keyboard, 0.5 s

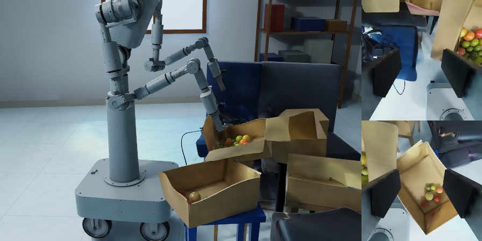R 180 607 1595, 39 92 -5, -11 0 -99, 62. L 263 606 2273, 40 92 -4, -12 0 -99, 59. Base. Head 0 49. Camera 1027, 0 34 94, 100 0 0

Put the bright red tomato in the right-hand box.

L> x2 B 23 11 0.1
